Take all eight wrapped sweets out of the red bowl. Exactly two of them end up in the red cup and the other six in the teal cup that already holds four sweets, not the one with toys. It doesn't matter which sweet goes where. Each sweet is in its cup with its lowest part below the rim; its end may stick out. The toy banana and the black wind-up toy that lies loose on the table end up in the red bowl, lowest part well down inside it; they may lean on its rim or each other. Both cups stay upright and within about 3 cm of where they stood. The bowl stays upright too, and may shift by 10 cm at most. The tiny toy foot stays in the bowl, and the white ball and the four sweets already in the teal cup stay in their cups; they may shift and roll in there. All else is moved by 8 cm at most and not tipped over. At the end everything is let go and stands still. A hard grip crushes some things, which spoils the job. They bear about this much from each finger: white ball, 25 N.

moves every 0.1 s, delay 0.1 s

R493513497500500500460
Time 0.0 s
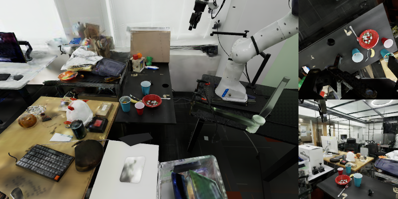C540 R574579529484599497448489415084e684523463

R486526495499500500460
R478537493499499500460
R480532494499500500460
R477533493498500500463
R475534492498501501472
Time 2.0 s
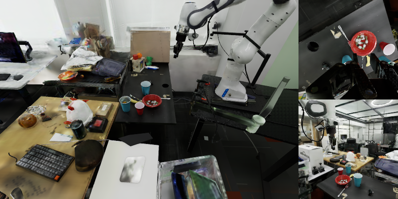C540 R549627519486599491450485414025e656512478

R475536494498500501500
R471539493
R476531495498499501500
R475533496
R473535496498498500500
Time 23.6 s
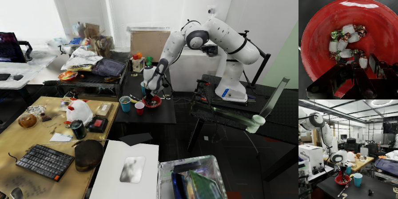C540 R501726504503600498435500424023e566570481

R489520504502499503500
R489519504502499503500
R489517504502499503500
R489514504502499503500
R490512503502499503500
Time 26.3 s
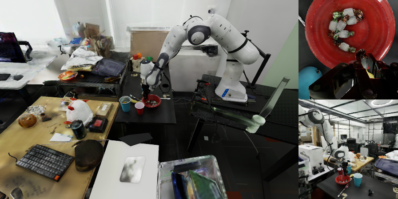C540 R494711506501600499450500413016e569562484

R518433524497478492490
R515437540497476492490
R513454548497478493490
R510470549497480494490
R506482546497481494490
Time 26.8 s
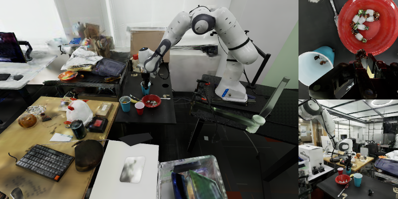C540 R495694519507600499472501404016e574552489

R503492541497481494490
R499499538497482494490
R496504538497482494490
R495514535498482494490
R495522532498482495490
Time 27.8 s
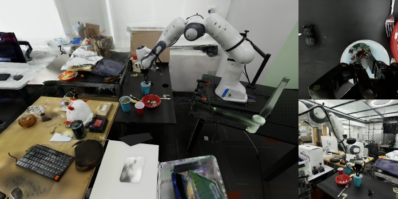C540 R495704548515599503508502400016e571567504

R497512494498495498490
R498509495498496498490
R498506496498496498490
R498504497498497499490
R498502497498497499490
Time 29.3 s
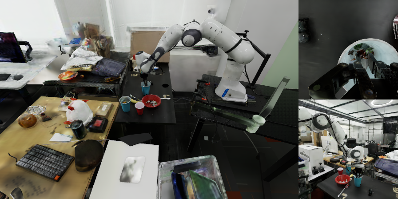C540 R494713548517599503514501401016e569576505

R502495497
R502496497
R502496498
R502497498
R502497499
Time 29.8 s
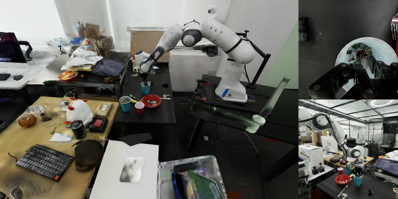C540 R494712547518598502515500401016e569576504

R502498500
R503499500
R503500500
R503500500
hold
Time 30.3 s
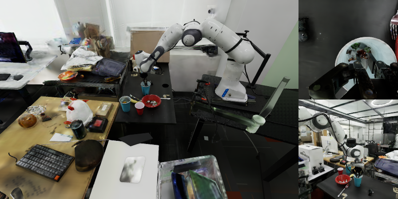C540 R494712547518598502515500401016e569575504

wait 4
R498501499
R498501500
hold
hold
hold
R499501500500500501514
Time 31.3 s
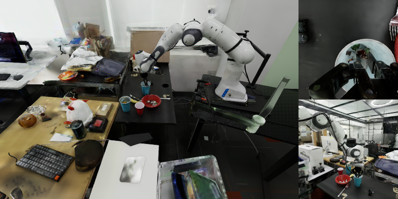C540 R495711547518598502514500401016e569575504

R499501500500500501508
R499501500500500501508
hold
R500479500500498501500
R500458500499495501500
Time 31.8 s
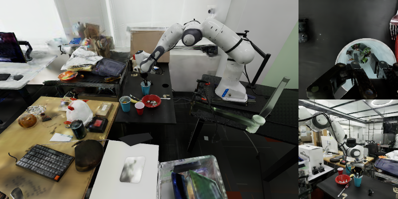C540 R495711547517598503514500401023e570572504

R503443491499488502500
R507436481499481503500
R513451466499478503500
R518469455499477502500
R519485456499480502500
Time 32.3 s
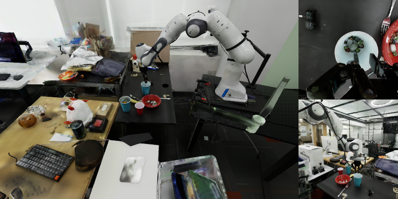C540 R493694541512599503532499405023e573560501

R519499456499480502500
R518506458500480502500
R515508464500481502500
R514511463500481502500
R512512462499480503500
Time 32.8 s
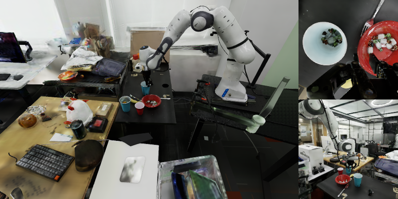C540 R499696524508600503552499415023e576552497

R510511466499481503500
R509514466499480503500
R508516468499481503500
R506516470499482503500
R504512479499486502500
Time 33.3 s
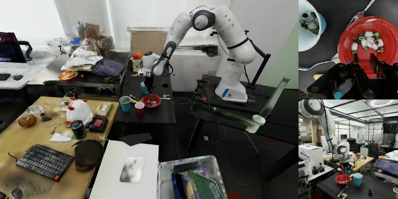C540 R502702512504600502568499427023e576551495

R501514486499488502500
R498516491499489502500
R497519493499490502500
R496520494499491501500
R495518495499492501500
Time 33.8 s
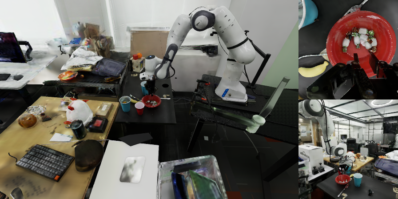C540 R505706506502600501577499436023e575552495

R494516496499492501500
R492514497499493502500
R492514497499493502500
R492514497499493502500
R492512498499495502500
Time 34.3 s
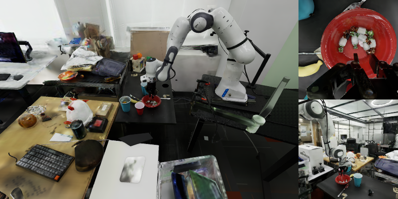C540 R506710505502600500581499441023e574555495

R491509499499496501500
R491507500500497501500
R490505501
R490505501
R490505501
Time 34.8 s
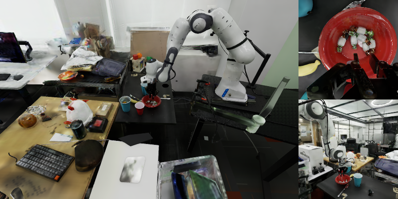C540 R506712504502600500582499443023e574556496

R491505500
R494505500
R496504500
R499502500
hold
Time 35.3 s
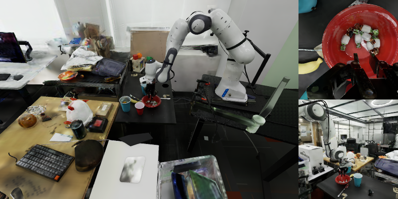C540 R504713505501600500584500445023e573558497

R501498499
R501498499
R501498499
R501498500
R501498500
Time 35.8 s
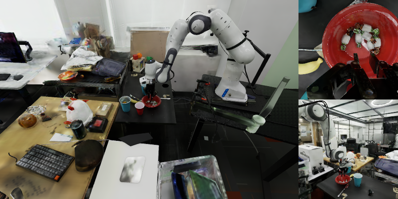C540 R503713504501600500583500444023e573558497

R501498500
R501498500
R501498500
R502498500
R501498500
R501498500
R502498500
R502498500
R502498500
R502499500
R503499500
R503500500
R503500500
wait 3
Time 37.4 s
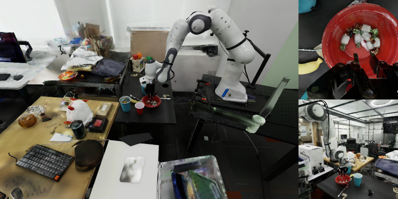C540 R504713504501600500583499444023e573558497

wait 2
R501514504
R501526506
R501532507
R498538506
R493538504
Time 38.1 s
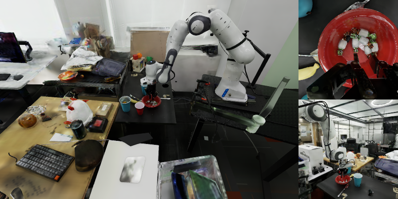C540 R507716505503600500583498444023e572560498

R489536503499500503500
R488532502499500504500
R487528503499500504500
R487524503500500504500
R488522503500500504500
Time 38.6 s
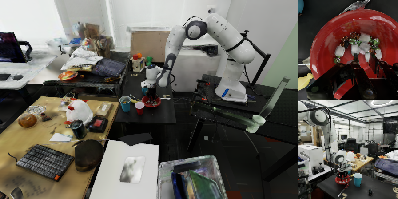C540 R508725506504600500583497444023e570566498

R488521503500499503500
R489521502500499503500
R489520502500500503500
R489517502500500503500
R489515502500500503500
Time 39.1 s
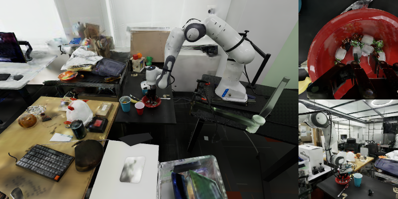C540 R507728506504600500583497444023e569569499

R489513501500500504500
R490512501500500504500
R491512501499500503500
R491512501499500503500
R492511501499500503476
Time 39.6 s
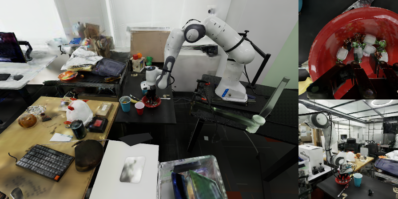C540 R506729506503600500583498444023e569570499

R495510501499500502476
R499508500499500501479
R501507499499500500486
R501507499499500500486
R501507499499500500486
R501507499
R501507499
R501507499
R501507499
R501499499
R501491499
R501472499
R501454499498500501490
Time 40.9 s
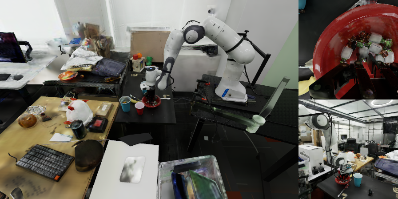C540 R504730507500600501583500444014e569571499

R502432499497501501490
R506416498496502501490
R513429497496501499490
R516427501496501499490
R516427505495501499490
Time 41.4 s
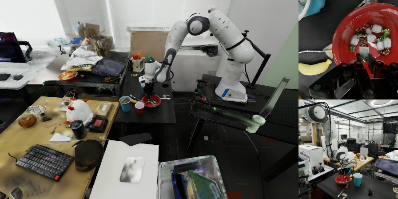C540 R500713508496600499581503442014e574559501

R510430520494501499490
R504433535494501499490
R500449543494501500490
R498465543494501500490
R494479538494500500490
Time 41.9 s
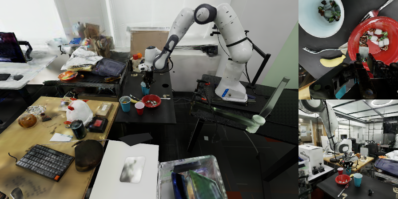C540 R497692523493600496579503438014e583548509

R491491534494500500490
R486498533493500500490
R483504533493500500490
R484517528493500501490
R484527523493500502490
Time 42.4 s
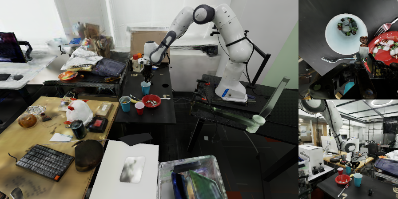C540 R494692539492599493577502436014e584553516

R486532517493500502490
R489525508493499501491
R490521501494499501500
R491517496495498501500
R500500500500500500500
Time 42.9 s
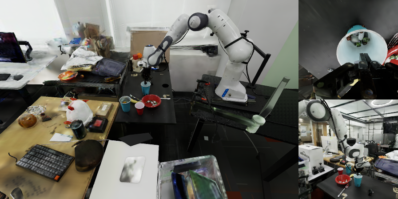C540 R492703545491599491576501435000e582563522

R500500500
R500495500
R499494498
R499494497
R499493497
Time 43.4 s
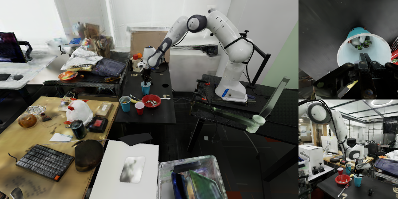C540 R492706546491599491576501435000e581564522

R499493497
R499493497
R500473492
R501452487501501501500
R504452473504502501500
R511459460505503501500
R516472452506504501500
R520489448507504501524
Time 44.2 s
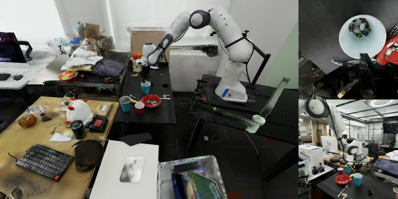C540 R488695540488599495575506434000e581557516

R522499450508504501524
R521505453508504501521
R520511456509504501512
R518515460509504501500
R516517465508503501500
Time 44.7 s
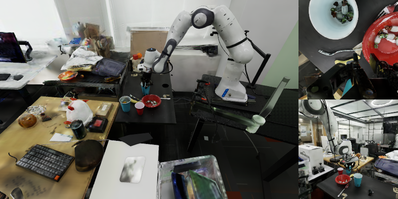C540 R491697521485599505572514432024e578551501

R513513475506503501500
R510516484505502501500
R508519493504502501500
R508522497504502501500
R507522497503502500500
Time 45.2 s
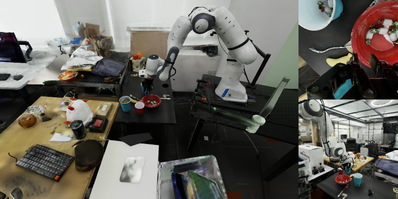C540 R494702512483598512569521431023e574553489

R506520496503501500500
R504516496
R502514497502501500500
R502513498
R501513498502501500500
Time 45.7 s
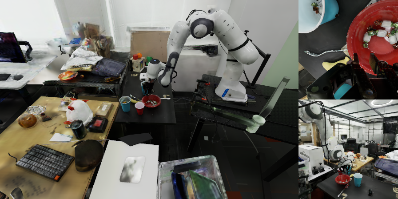C540 R495708510483597515568523431023e571557485

R501513498
R501511498
R501509499
R501507500
R501505501
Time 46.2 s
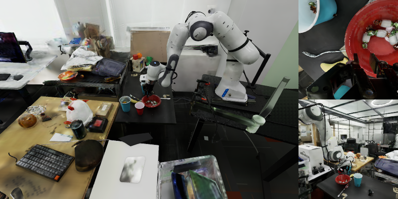C540 R495710510483597517568524430023e570559483

R500504501
R500503500
hold
hold
hold
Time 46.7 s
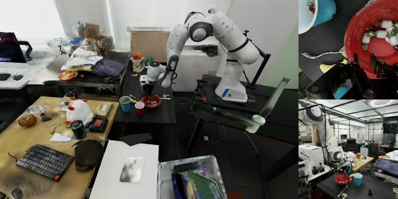C540 R495711510483597517568524430023e569561483

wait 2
R503514503
R505526506
R506533507500500501500
R504536505
R501533503
R498528501
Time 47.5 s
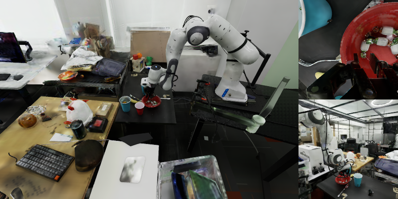C540 R498721512483597517568524430023e567567484

R496522501
R496517501
R497514501
R497512501
R498508500
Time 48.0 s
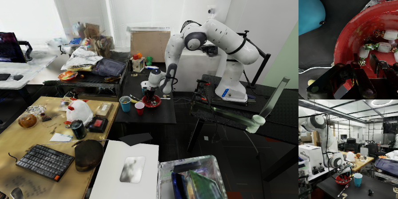C540 R498728512483597518568525431023e565573484

R498508500
R498508500
R498508500
R498506500
R498504500
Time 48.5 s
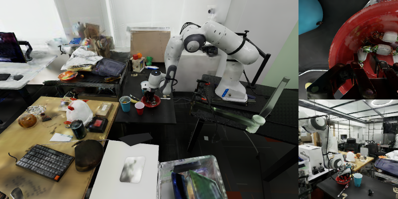C540 R498730512483597518568525431023e565575484

R498503499
R499503499
R499503499
R500503499
R500503499500500500476
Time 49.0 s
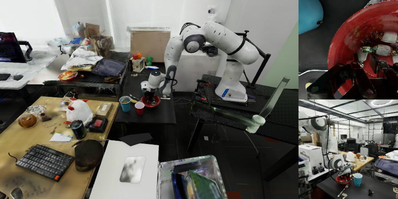C540 R497730512482597518568525431023e565576484

R501503499500500500476
R501503499500500500479
R501502499500500500484
R501502499500500500484
R501502499500500500484
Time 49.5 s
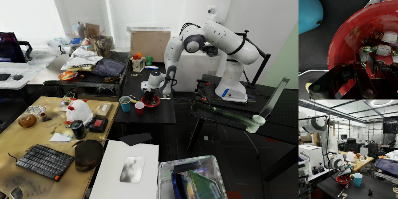C540 R497730512482597518568525431016e565574485

R501502499
R501502499
R501502499
R501502499
R501502499
R501502499
R501502499
R501502499
R501502499
R501502499
R501502499
R501502499
R501496499
R501490499
R501478499
R501465499
R502447499
R505433499
R511442499
R516457499500500496490
R519474499500500495490
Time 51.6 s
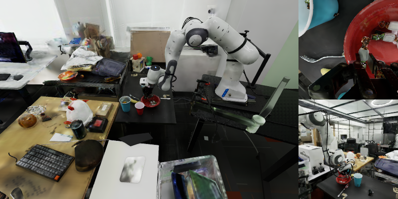C540 R493718513478596518566528430016e567567485

R519485499500500495490
R517489499500499496490
R515490499501499496490
R511489499501499497490
R507490499
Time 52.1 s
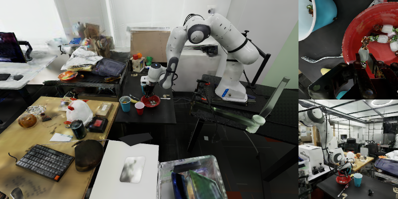C540 R496715512481597517567526430016e569563485

R504492499
R501496499
R500500500
R499503501
R498504501
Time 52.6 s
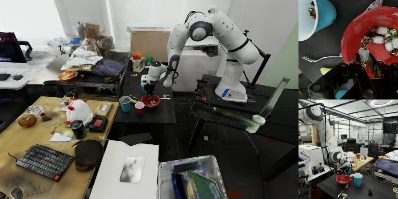C540 R498711512483597518567525430016e570559484

R498503501
R497503501
R497503501
R497503501
R497503501
R497503501
R497503500
R497502500
R497501500
R498501500
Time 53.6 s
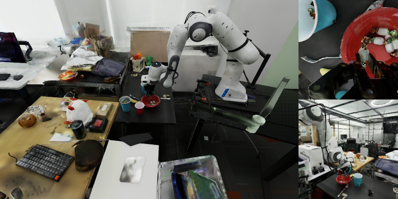C540 R498712512483597518568525431016e570560484

hold
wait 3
R499477500496501500490
R499455501493502499490
R498438512490503498490
R501426523488503497490
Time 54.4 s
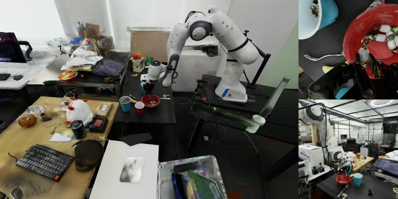C540 R495707513482597515566523429016e573557489

R504437535488503497490
R506455540489502497490
R506473539490501497490
R502491537490501497490
R497500535490500497490
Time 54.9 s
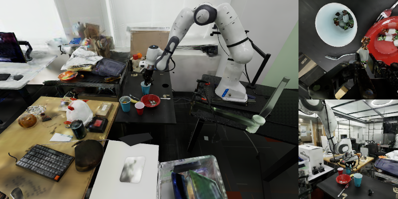C540 R494691528484599505564515424016e582547504

R493506536490500498490
R491518533490501498490
R490528530490501499490
R489533525490501499490
R490527515492500499490
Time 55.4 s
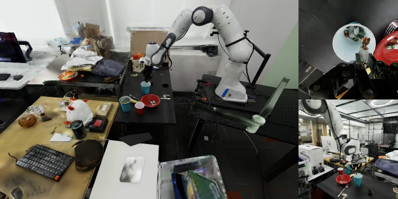C540 R494695543486599496562506422016e584553516

R491525506493500499490
R492521499495500500490
R493519495496499500490
R494516495496499500490
R495513497497499500490
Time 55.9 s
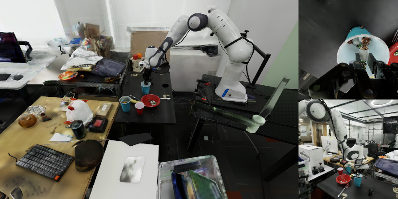C540 R493706546487599491561501421016e582564522

R495510498
R496508498
R496507498
R496507498
R496507498
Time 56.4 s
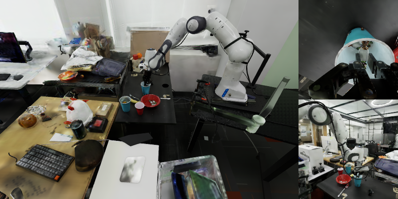C540 R492710546487599490561500421016e581568523

R496504498
R496501499
R496499499
R496498499
R496497498
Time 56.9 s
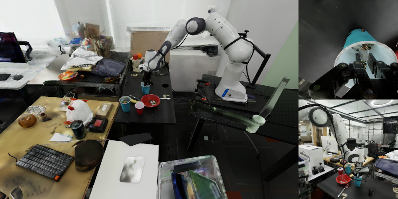C540 R492712546487599490561500421016e580569523

R496497498
R497498498
R498498499
R500499499
hold
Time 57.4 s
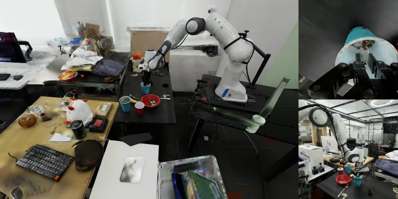C540 R491711546486599490562500422016e580569523

hold
hold
hold
hold
hold
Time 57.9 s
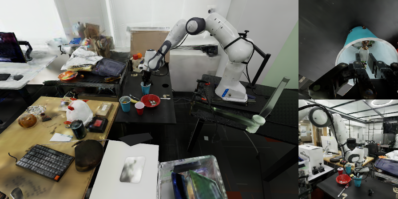C540 R491712546486598489562500422016e580570524

hold
hold
hold
R500500501499500500514
R500500500499500500507
R500500501499500500507
